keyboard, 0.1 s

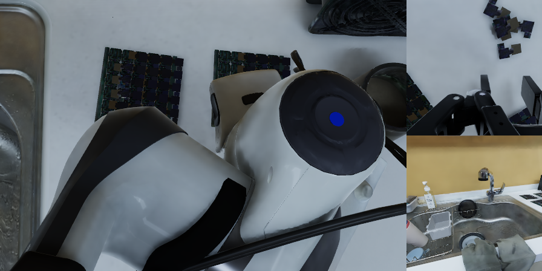R 111 659 87, -2 100 0, -54 -1 -84, 36. Camera 699, 12 97 23, 99 -12 0

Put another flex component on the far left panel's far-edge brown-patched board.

> d1 f2 s2 q2
